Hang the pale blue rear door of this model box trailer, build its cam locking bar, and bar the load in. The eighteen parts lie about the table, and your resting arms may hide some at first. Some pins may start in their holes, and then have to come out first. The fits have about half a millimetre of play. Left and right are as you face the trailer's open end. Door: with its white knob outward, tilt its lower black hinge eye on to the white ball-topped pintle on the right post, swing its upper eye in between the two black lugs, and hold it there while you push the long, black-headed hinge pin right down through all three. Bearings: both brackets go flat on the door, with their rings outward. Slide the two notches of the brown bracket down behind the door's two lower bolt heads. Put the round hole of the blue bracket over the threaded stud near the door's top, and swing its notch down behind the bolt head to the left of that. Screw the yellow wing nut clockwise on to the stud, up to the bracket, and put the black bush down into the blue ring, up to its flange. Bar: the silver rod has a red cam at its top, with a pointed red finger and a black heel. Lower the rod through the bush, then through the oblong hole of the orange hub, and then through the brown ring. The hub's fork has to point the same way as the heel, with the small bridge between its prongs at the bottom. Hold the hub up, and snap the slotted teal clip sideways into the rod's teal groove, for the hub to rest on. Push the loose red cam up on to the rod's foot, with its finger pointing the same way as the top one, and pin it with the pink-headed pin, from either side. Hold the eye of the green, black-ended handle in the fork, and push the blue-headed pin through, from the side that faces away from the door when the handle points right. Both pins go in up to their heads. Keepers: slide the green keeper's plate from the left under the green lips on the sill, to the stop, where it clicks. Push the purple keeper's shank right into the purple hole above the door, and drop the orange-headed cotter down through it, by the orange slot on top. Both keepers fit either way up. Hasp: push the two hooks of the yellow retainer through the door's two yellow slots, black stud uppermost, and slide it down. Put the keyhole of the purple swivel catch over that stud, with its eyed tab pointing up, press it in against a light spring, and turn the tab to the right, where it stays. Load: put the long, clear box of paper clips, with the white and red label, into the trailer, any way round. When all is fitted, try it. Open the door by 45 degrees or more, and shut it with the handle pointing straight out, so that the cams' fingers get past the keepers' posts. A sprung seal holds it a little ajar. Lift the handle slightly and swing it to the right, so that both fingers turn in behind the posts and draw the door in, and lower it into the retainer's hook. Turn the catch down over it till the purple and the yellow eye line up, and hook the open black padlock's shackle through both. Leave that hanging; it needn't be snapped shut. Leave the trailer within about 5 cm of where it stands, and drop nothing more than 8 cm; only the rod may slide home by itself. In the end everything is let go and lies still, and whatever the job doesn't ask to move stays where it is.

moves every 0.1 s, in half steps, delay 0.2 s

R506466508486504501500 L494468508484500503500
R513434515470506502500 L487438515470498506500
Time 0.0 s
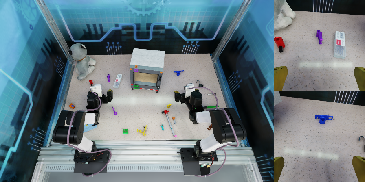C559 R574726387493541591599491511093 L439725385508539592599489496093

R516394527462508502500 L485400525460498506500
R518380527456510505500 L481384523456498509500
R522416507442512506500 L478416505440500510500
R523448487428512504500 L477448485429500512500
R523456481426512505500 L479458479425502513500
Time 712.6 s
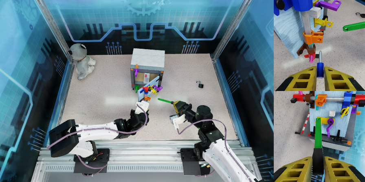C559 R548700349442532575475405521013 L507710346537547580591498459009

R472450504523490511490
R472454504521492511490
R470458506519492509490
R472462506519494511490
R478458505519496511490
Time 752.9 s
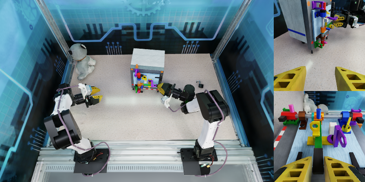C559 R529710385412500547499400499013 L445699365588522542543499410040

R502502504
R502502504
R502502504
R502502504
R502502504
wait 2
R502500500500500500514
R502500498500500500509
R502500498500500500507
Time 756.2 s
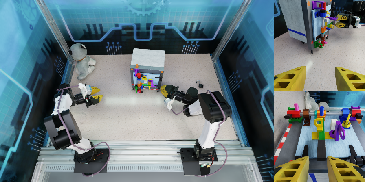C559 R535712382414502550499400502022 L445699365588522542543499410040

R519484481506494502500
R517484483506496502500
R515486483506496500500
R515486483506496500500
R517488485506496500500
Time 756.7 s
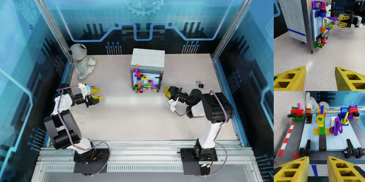C559 R539712380413501550499400502022 L445699365588522542543499410040

R513490487504496500500
R507492490504496500500
R504490492506496500500
R502492492506496500500
R502492494
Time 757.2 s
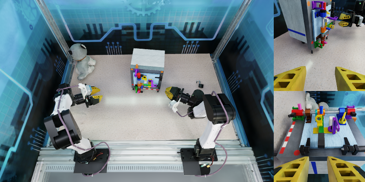C559 R541712379413501549500400501022 L445699365588522542543499410040

R504492494
R502494496
R502494496
R500496498
hold
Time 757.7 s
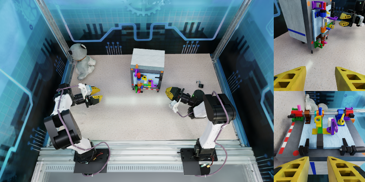C559 R541711378412500548500400500022 L445699365588522542543499410040

hold
hold
hold
R493498488486506507478
R487494477473512514478
R482490467461518518493
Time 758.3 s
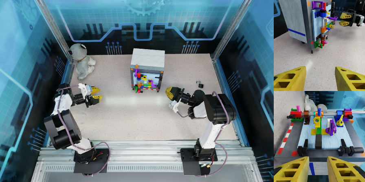C559 R541710377412500548500400499015 L445699365588522542543499410040

R480486473453522523500
R485494481447526523500
R491506487439530526500
R491512491437532526500
R492516493438534528500
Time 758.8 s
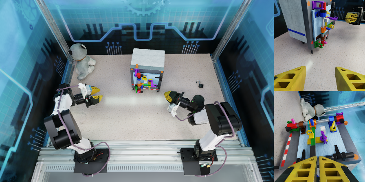C559 R537705368416500554511402517000 L445699365588522542543499410040

R492516498438536530500
R494518502440538530500
R496516508442540532500
R497516512446542531500
R497516516448546533500
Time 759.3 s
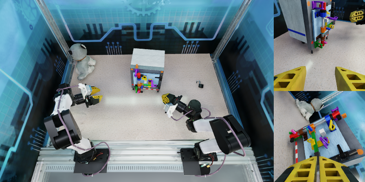C559 R533702364424502565531414540000 L445699365588522542543499410040

R499514520450548535500
R501510522454548535500
R504502526458550535500
R502492526462550536500
R498480528464550538500
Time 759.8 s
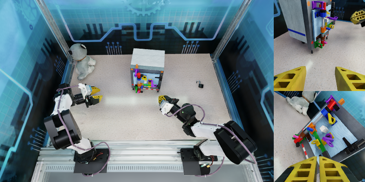C559 R529704363437509577553433552000 L445699365588522542543499410040

R498472530468552540500
R498472528468552540500
R497476524468550538500
R497478522468550538500
R497480518466550538500
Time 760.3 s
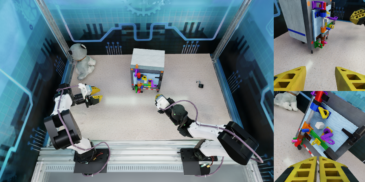C559 R526702364452514586574454549000 L445699365588522542543499410040

R497482516466550536500
R497488514466550536500
R497494512466548534500
R497504518466546530500
R497508524466546526500
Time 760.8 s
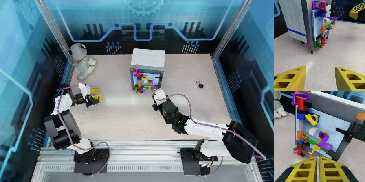C559 R522695366470522593593484534000 L445699365588522542543499410040

R504512530475536518500
R510512527485526509500
R513516523492518500500
R510510525496514498500
R506502528498512498500
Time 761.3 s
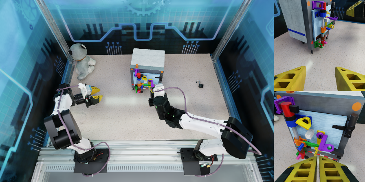C559 R521696369480531593598499521000 L445699365588522542543499410040

R504496530498510500500
R500492530500508500500
R495494522500506500500
R491496517
R489496511
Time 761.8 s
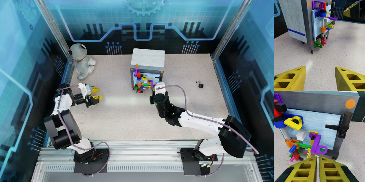C559 R524697373485533593599498516000 L445699365588522542543499410040

R489494511
R489494511
R489494511
R491496509
R496500504
hold
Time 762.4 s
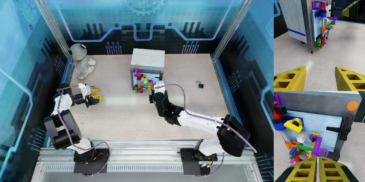C559 R522696374485533593599499516000 L445699365588522542543499410040

hold
hold
hold
hold
hold
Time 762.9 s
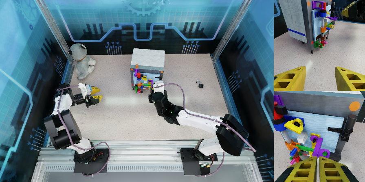C559 R522696374485533593599498516000 L445699365588522542543499410040

R505498516
R506500532
R506506540
R506510538
R497514522502494502500
R493516512504492504500
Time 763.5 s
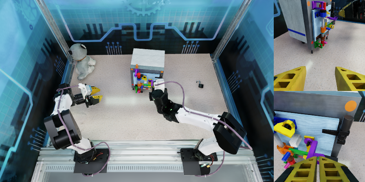C559 R525699379490535593599497512000 L445699365588522542543499410040

R492520506504490504500
R498530502504492502500
R498542498502492500500
R494550494500490498500
R488548495500490498500
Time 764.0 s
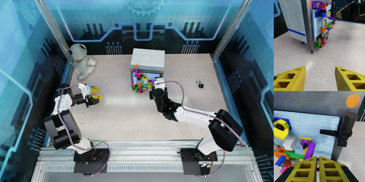C559 R524701381489533594599499512000 L445699365588522542543499410040

R484548495500490498500
R480544493500490498500
R480540493500492498500
R484532493500492500500
R485526491500492500500
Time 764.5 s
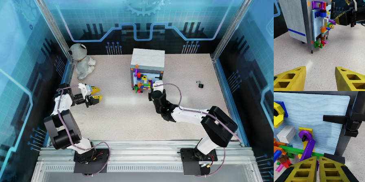C559 R523708382489533594599499512000 L445699365588522542543499410040

R485520491502492500500
R481518491502492500500
R477520491500494500500
R477518491
R479516491500494498500
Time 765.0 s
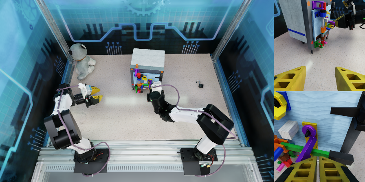C559 R521710383489533594599499513000 L445699365588522542543499410040

R482508493500492502500
R482504493500492502500
R480504493500490502500
R480504493500490502500
R480504493500490502500
R482504495500492502500
R486504495500492502500
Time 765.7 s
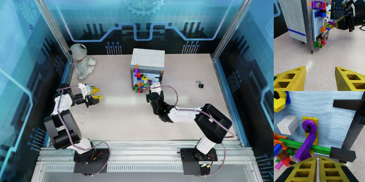C559 R521711382490533594599497511000 L445699365588522542543499410040

R486504495500492502500
R488504495500492502500
R488504495500492500500
R490504495500494500500
R490504495498494500500
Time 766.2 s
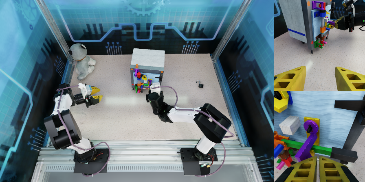C559 R520711382490533594599498511000 L445699365588522542543499410040

R490504495498494500500
R490504495500494500500
R490504495498494500500
R490504495498494500500
R490504495498494500500
R490504495498494500500
R486504495498494500500
R482504495498494500500
R478504495498494500500
R474504498498494500500
R474504498498492500500
R474504498498492500500
R474504498496490500500
R474504498496490500500
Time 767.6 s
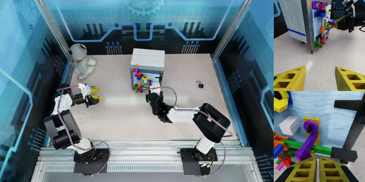C559 R520711382491531595600498510000 L445699365588522542543499410040

R474504498496490500500
R474504498496490500500
R474504498496490500500
R474504498496488500500
R474504498496488500500
R474504498496488500500
R474504498496488500500
R474504498496488500500
R474504498496488500500
R486504493496492500500
R495502488498496500500
R503502478498498500500
R510502469500500500500
R514502461500494500500
R522494463502492502500
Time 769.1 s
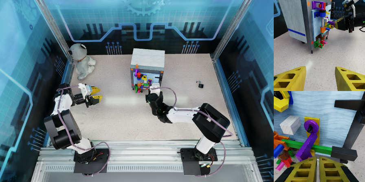C559 R519712381491531594599497511000 L445699365588522542543499410040

R535478480506498504500
R536466498510494507500
R537468512512488507500
R537474514514480505500
R539474518514478505500
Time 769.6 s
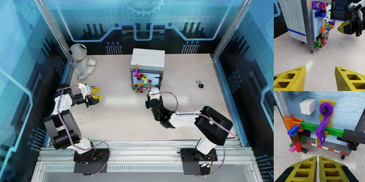C559 R517715374477533592597499525000 L445699365588522542543499410040

R531468514516474505500
R523462513518472507500
R521460511518470507500
R521462511518470507500
R521466509518468507500
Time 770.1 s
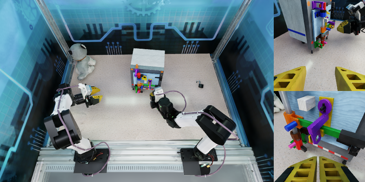C559 R520716376461530587591499541000 L445699365588522542543499410040

R520470507518468507500
R520476507516468505500
R518484505514466505500
R516492503510478501500
R516496499506488500500
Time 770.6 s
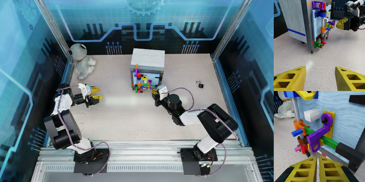C559 R521712378441521578580500560000 L445699365588522542543499410040

R514494497506496500500
R520496503
R524500507502508498500
R529504508500510498500
R527504508500510498500
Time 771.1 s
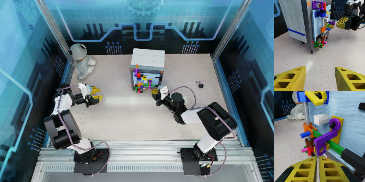C559 R520711377432517571572499569000 L445699365588522542543499410040

R521498509502510498500
R512494507502506500500
R506492504
R506492504
R504492504
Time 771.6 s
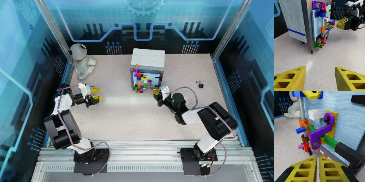C559 R522713378434519572573499568000 L445699365588522542543499410040

R502492502
R502492502
R502492502
R500496500
hold
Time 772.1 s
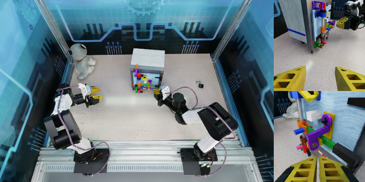C559 R523712378434518573574499567000 L445699365588522542543499410040

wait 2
R494502508
R491504515500498500500
R485504523500496500500
R480504529
R480504527500494500500
R477504517500494500500
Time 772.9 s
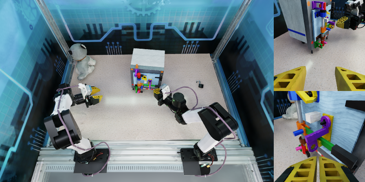C559 R523712380435518574575499566000 L445699365588522542543499410040

R475506512500492498500
R475506510500492498500
R471506510500492498500
R468508508498494498500
R466512508498494498500
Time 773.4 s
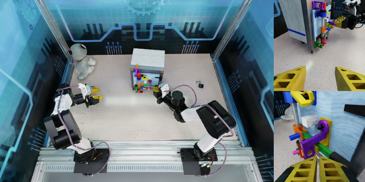C559 R522711381435517574575498566000 L445699365588522542543499410040

R464512506498494498500
R468514506496494498500
R476510507
R483510509
R482512507
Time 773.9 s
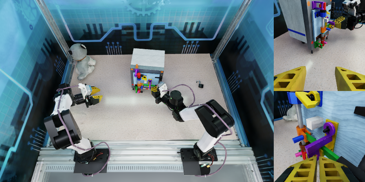C559 R519711382433516573573498568000 L445699365588522542543499410040

R482512507
R482512507
R486514505
R492514502
R496512500
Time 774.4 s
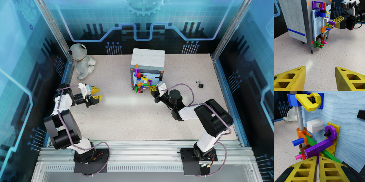C559 R517711383433516572573498568000 L445699365588522542543499410040

R496508498
R498504498
hold
hold
hold
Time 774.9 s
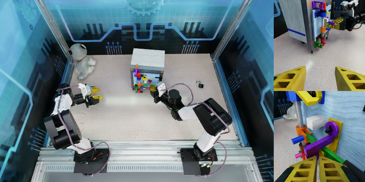C559 R517712383433518572573498568000 L445699365588522542543499410040

hold
R496498500
R492498500
R492498500
R492496498
R506496496
R518496495502500502500
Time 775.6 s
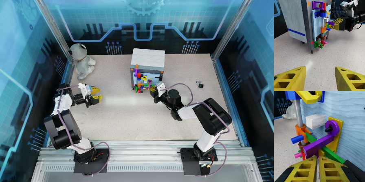C559 R517713383434519572573498568000 L445699365588522542543499410040

R525496484
R531494476
R530494472
R530480474
R527472476506498504500
R526474474506498504500
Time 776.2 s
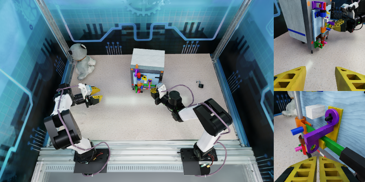C559 R519715381434521572573499568000 L445699365588522542543499410040

R526478474506498504500
R526486474
R524488474
R521484479
R517484483
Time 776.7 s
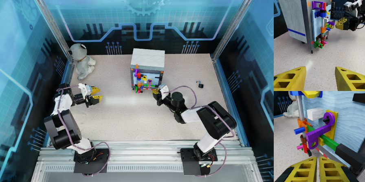C559 R522713379434520572573499568000 L445699365588522542543499410040

R515486487
R515488487
R515488487
R515488487
R511486491
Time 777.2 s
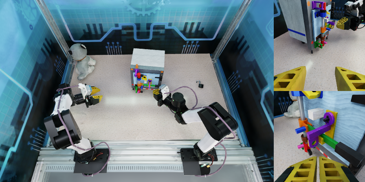C559 R522713378433520572573499568000 L445699365588522542543499410040

R504484496
R500488498
R500494498
hold
hold
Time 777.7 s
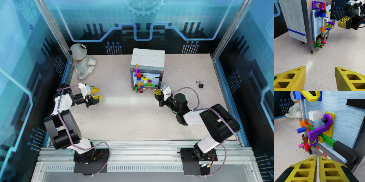C559 R524712376433518572573499569000 L445699365588522542543499410040

hold
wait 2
R492504472497502490540
R484508443495504482540
R481516421492506472540
R486530439490508475540
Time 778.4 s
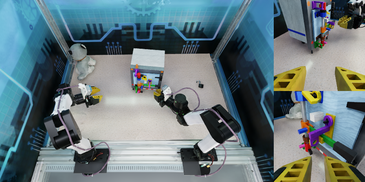C559 R523709373432517571572496569039 L445699365588522542543499410040

R521554457482512461540
R546574463473512450522
R573572482471506450506
R588572501469500452500
R597582518465496454500
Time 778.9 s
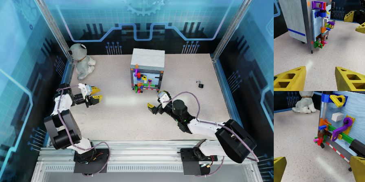C559 R522708362434526571570488570087 L445699365588522542543499410040

R561566508470490466500
R544540503474482474500
R545528507476478475500
R563526516474478474500
R547526509477482479500
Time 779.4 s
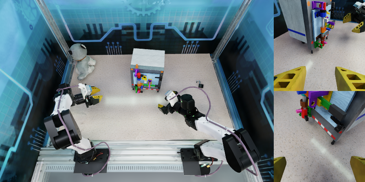C559 R539717366444548567569482570087 L445699365588522542543499410040

R542540499471478478500
R548546497467476478500
R565542508466478476500
R548534503473482482500
R544536495471478482500
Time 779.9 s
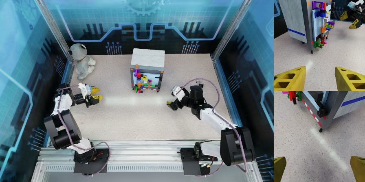C559 R553719372447561560562479576087 L445699365588522542543499410040

R548540493467478482500
R566538504465478480500
R550532497469484486500
R545534489467482486500
R547538489465480486500
